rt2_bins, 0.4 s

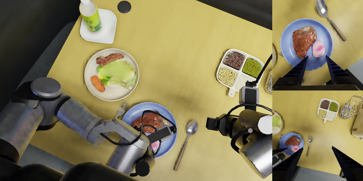R 359 -241 233, 29 8 -95, 26 -97 0, 102. L 212 -44 61, 21 -18 -96, -65 -76 0, 65. Camera 183 -20 1008, 20 8 -98, 39 -92 0

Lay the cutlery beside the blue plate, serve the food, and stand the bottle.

0 128 128 128 128 128 128 0 158 195 146 127 128 134 73
